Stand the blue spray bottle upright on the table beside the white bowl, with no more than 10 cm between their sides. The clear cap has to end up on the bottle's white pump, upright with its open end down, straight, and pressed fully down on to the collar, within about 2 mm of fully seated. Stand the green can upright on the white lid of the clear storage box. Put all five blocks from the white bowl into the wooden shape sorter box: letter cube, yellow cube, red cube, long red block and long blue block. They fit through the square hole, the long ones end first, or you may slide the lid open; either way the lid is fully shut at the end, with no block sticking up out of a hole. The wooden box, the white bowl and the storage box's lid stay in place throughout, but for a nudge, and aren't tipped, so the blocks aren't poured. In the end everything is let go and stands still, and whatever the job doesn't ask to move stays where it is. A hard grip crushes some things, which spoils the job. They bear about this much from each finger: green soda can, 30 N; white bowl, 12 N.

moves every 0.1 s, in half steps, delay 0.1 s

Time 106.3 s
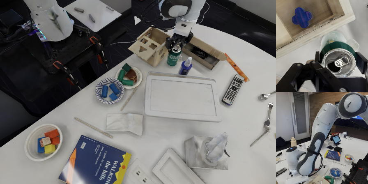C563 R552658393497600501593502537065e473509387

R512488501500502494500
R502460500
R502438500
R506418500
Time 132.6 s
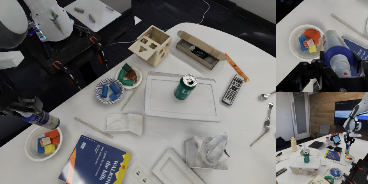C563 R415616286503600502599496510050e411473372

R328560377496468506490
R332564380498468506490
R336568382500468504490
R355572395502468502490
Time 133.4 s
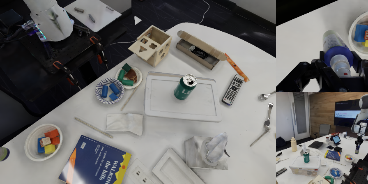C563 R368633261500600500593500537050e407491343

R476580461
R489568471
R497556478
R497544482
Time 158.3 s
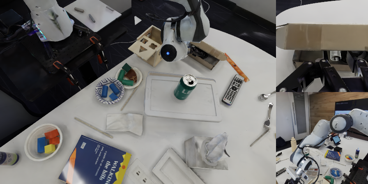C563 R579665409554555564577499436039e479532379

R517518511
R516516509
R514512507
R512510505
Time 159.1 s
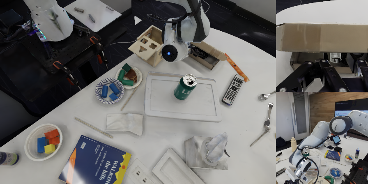C563 R581666410554555564577499436039e480534379

R504506502
R502506500
R500504496
R498502494
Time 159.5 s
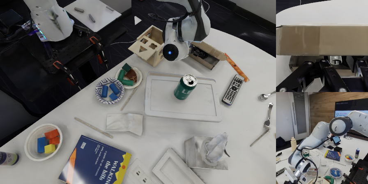C563 R582667411554555563576500435039e480535380

R498500496
hold
hold
R498496502
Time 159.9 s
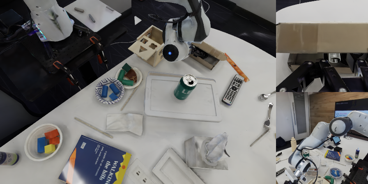C563 R582667410554556563576500435039e481536380

R498496502
R498496502
hold
R502500504
R504504506
R506508510
R508512510
R509516510
R512520509
R512522509
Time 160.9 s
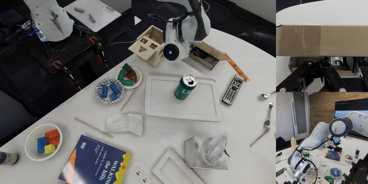C563 R582668412554556563576500435039e481537381

R514522509
R512518505
R510512502
R506510498
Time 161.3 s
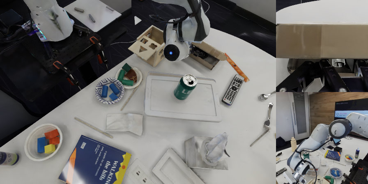C563 R583670414553556564576500435039e481539382

R504508496
R504506496
R504506496
R504506498
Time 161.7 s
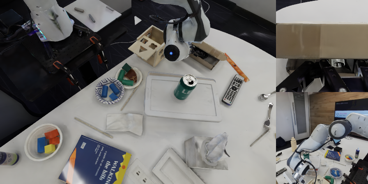C563 R584670414554556564576500435039e482539382

R502506498
R500506500
R498506500
R498506500
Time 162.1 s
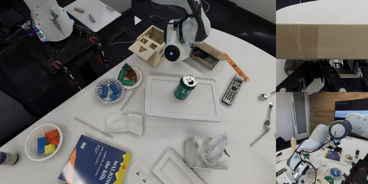C563 R584670413554555563576500435039e482540382

R498506500
R498506500
R498504500
R498504500
R498504500
R496506500
R496508500
R496510500
R496512498
R496512498
R496512498
R496512498
R496512498
R496512498
R496512498
R496512498
R496512498
R496512498
R496512498
R496512498
R496512498
R496512498
R498508500498502502489
R500506502498502502489
R500506504500500502492
R494508510
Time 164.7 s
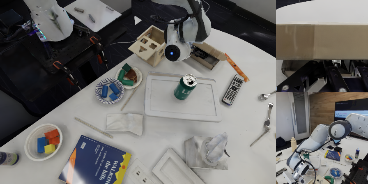C563 R585670413555556563575500434028e482540382

R494508510
R494508508
R494508508500498502472
R494508510500498502472
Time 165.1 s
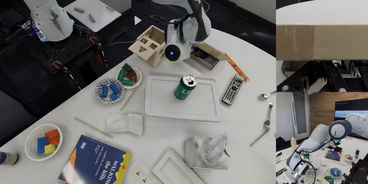C563 R585670413555556563575500434026e482540383

R494508508500498502475
R494508504498498500481
R494508504498498500481
R494508504498498500481
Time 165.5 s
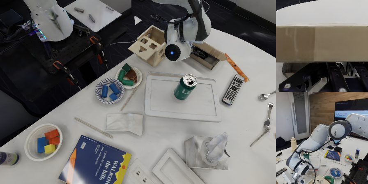C563 R585670413555556563575501434019e482540383

R494508504
R494508504
R492508504
R492508504
R494508504
R494508504
R494508504
R494508504
R494508504
R492508504
R494508504
R494508504
R492508504
R494508504
R494508504
R494508504
R494508504
R494504504502498498490
R494500504504498496490
R496496504506498492490
R496492504510498491490
R496488502513498489490
R496484500515496485490
R494482500515496483490
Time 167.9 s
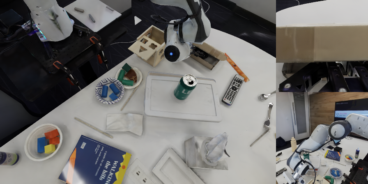C563 R585670413555554563575502433019e482541382

R492480498515496483490
R490478496515496481490
R490476496515496481490
R492476496513496485490
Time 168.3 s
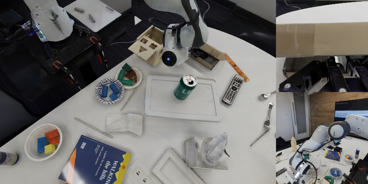C563 R585670413557548566575502434019e481542379

R492476498509496486490
R494478500507496488490
R496478500504496490490
R496478502504498490490
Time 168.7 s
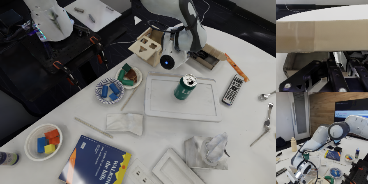C563 R584670412558545568575503434019e480543377

R496478502504498490490
R496478500504498490490
R496480500504498494490
R498482500502498496483
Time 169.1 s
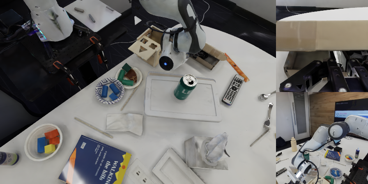C563 R584669412559542569575501434017e480543376

R500484504502500498483
R502488504500500500483
R500490504
R500492500
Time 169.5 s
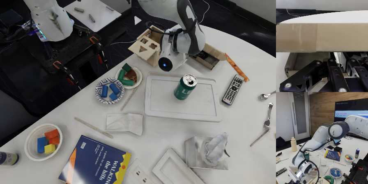C563 R584668412560540569576501434017e480543375

R498496498
hold
hold
R498504498
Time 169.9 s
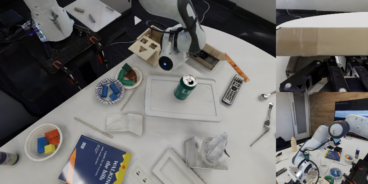C563 R584666413560540569576500435017e480542375

R500506498
R500504496
R502504496
R502504498
R502504498
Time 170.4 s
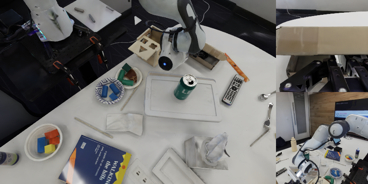C563 R584666412560540569576501435017e480542375

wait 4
R500494500504500496490
R498488500508500494490
R496482496508500494490
R492478494506498494490
R489472489506498494490
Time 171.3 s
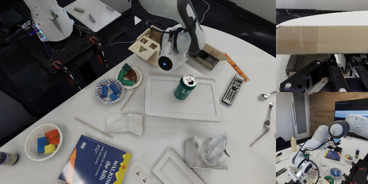C563 R584667412560541569575501434017e480542375

R485468489506498494490
R479470487508498494490
R475472487508498494490
R471474483506498494490
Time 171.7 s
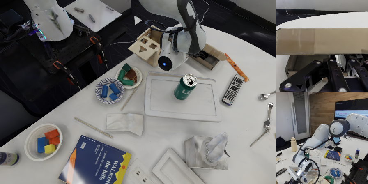C563 R583664410560540569575501434017e479540374

R469476480506496494490
R463476472506496494490
R458476464506496494490
R450478454496496502490
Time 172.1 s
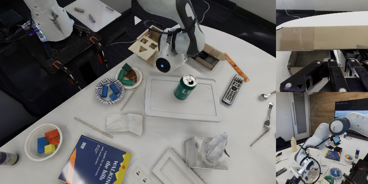C563 R581663406561540568574501433016e478537372

R445480447486494509490
R439484447477492517490
R436492449471492525490
R438502455468494530490
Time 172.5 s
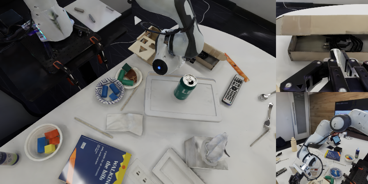C563 R575663396559548565574499433016e476531371

R440512463466494532490
R441522469466494534490
R441530471466494534490
R445536473466496534490
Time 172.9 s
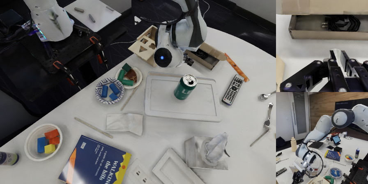C563 R568665388550567555574499433016e476524376

R449538473468496532490
R461536484479496523504
R470532493489496513511
R476532497496496508512
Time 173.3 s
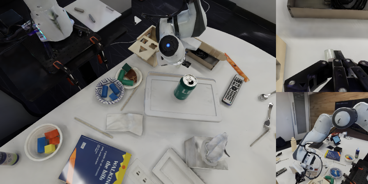C563 R563669384540580543575498433007e478522383

R500500500500500500500
R500500500
R502498504
R500502506
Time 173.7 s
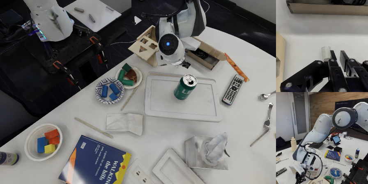C563 R563669383540582542574498433014e478522384

R498504508
R498504508e500502500
R498504508e500502500
R493498516485496517530
R489490523466494534530
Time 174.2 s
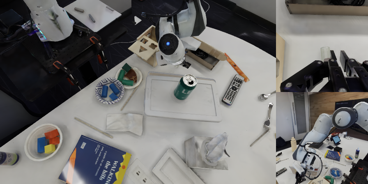C563 R563669383540582541574498433016e478521386

R492486532452492548528
R498478542441492553519
R504484540437496555510
R505494528435498555500
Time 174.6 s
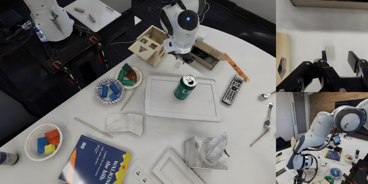C563 R562667387519595523577500436044e479520403

R503512516437500555500
R502528502435500555500
R503536488452498540500
R505538480467498524500
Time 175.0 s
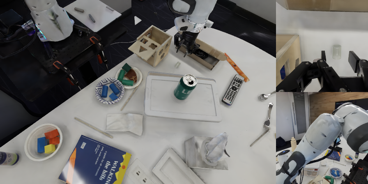C563 R563663393494600494577501436045e477525425

R501536474481498515500
R497526472489498511500
R495518478494498510500
R495514488496498510500
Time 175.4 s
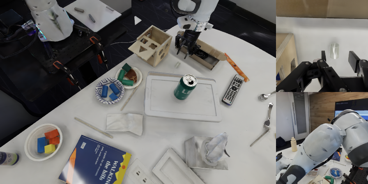C563 R563666392489598485577498436045e477533429

R496512494498498508500
R498510498
R500508498
hold
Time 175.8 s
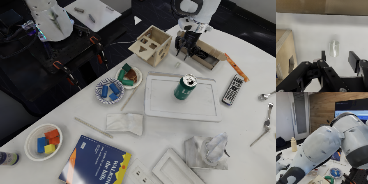C563 R563667390486598483577500436045e478535429

hold
R500498504
R498498504
R498498504
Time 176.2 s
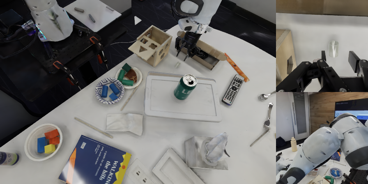C563 R563668390486597483577500437045e478536428

R498498504
R498498504
R498498504
R498498504
R498498504
R500518498502498500500
R502536494502494500500
R502548490502494500500
R505554484500494498500
R507552482498492498500
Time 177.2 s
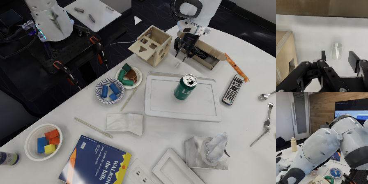C563 R562671390484597484577502436045e479537427

R511548485498492496500
R513546487498492494500
R515544489498492494500
R508534490498494494500
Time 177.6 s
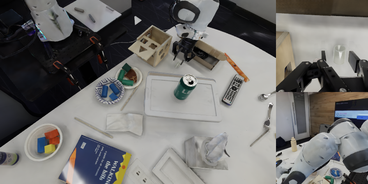C563 R560677389483597484577503436045e480541426

R504524490500494494500
R506516492500494494500
R508512492500494494500
R508510492500494494500
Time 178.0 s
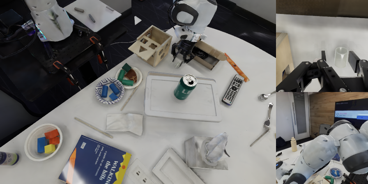C563 R560679389483597483577503437045e480543426

R508510492500494494500
R508512492500494494460
R508512492500494494460
R506512494500496496460
R502508498500498496467
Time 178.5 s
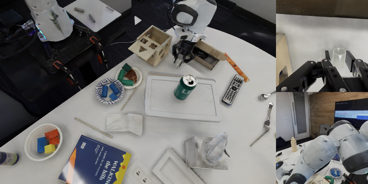C563 R561679388485597483579501438028e480543426

R492480500502498498476
R482456497500500498477
R476432497502500498477
R472410499502502498490
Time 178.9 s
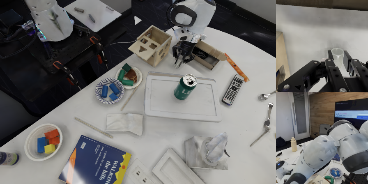C563 R561679387487598483579500439023e480541426

R468380498511508485490
R464360496519512473490
R449348487530516463490e444300459
R435340483536518458490e432286425
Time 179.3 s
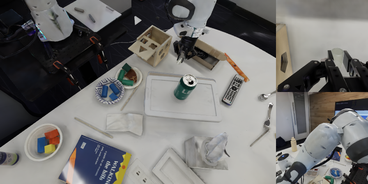C563 R561669386494599486578496438023e478531427

R423348478542520454490
R419356474544520452490
R427380474540516456490
R437402477536512460490
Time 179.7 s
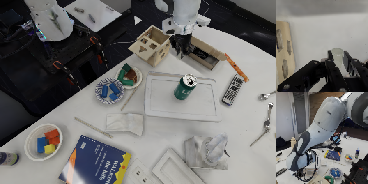C563 R555649379521598504568488427023e470505413

R449422477532510464490
R457436478528510465490
R461448472526510465490
R463454470528510463490
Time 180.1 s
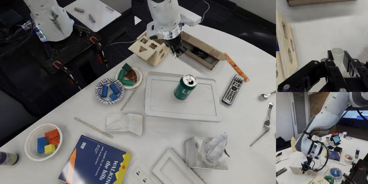C563 R548640372540590516560487421023e462493396

R465458470530510461490
R468458466532510460490
R470456462532510458490
R470456458530510457490
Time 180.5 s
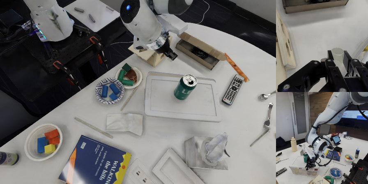C563 R541637366556580523552488416023e458490387

R468456454530512457490
R468458452530512457490
R466458452530512457490
R466458450530512457490
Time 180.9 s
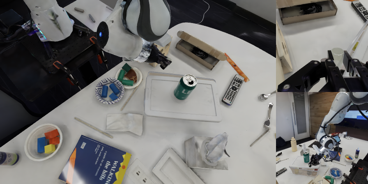C563 R536635358571564529545490411023e454489378

R466462450530514457490
R466470448530514457490
R470480448530514459490
R475488447530514459490e498552416
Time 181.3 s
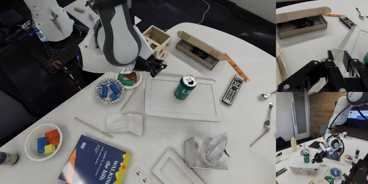C563 R531631351582548531539493408023e451490370

R483500445526512463490e504564416
R489510443524510467490
R495526446517504477490
R498538452513498485490
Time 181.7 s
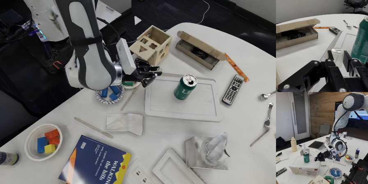C563 R525631341592528527529498404023e450498358

R496548466510494491490
R491550476508492492490
R493534488508492492490
R494518496506492494490
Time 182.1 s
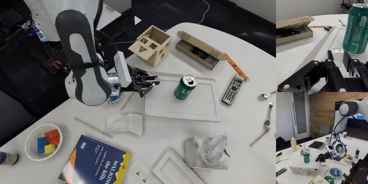C563 R524639334593525526527499404023e452506351

R498502500506492494490
R500492502506492494490
R502486504506494494490
R500486504506494494490
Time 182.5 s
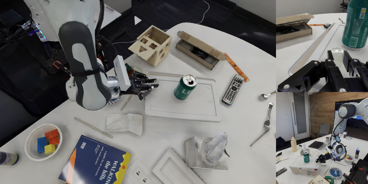C563 R523642334593525526527499404023e453509350

R498490502506494496490
R498496500506496498490
R498498498506498500490
R500500500
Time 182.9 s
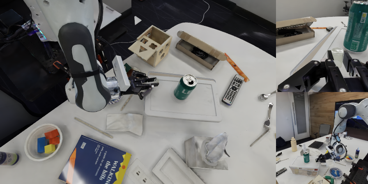C563 R523640334593522530530499405023e453510349

hold
hold
hold
hold
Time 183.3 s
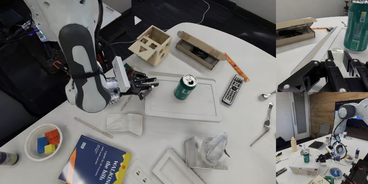C563 R523640334593522530531501405023e453510349

R502508502
R502516502
R502524500
R502530500
R502528500
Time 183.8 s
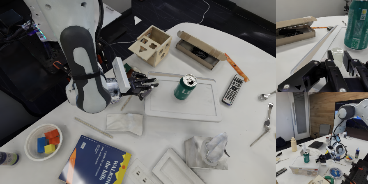C563 R523641334593522530531501405023e453511349

R504526500
R504522500
R504520498
R504514498
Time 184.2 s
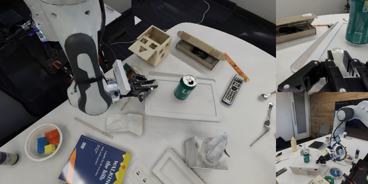C563 R522645334592522531531502405023e454514348

R504510498
R504508498
R502508498
R502506498
